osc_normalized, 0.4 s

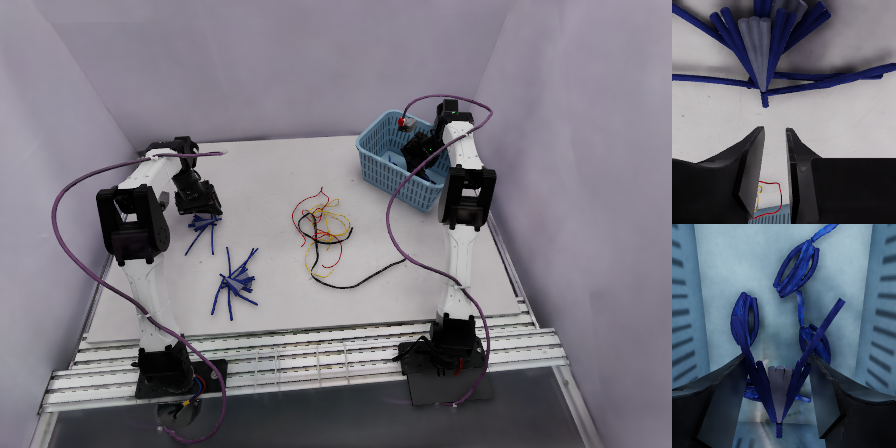R 551 -344 63, 37 45 -81, 74 -67 -4, 51. L 460 268 48, 3 0 -100, 98 21 3, 21. Camera -186 -46 864, 57 -4 -82, -8 -100 -1

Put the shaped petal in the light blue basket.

[0.002, 0.013, -0.043, -0.024, 0.019, 0.004, -0.04, -0.015, 0.016, -0.020, 0.003, 0.003, 0.002, 0.51]
